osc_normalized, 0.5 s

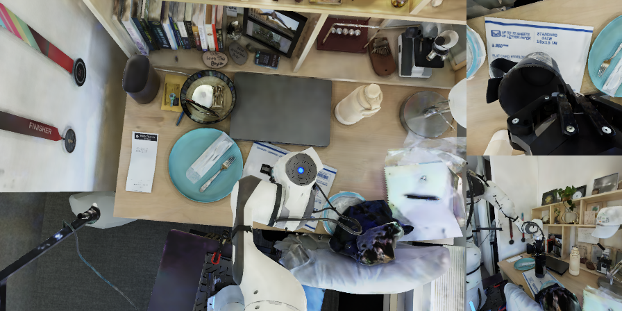R 463 -34 190, -1 2 -100, 7 100 2, 8. Camera 392 91 1285, 9 2 -100, 22 -97 0

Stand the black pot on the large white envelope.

[-0.012, 0.031, -0.089, -0.004, 0.000, -0.008, 1.00]
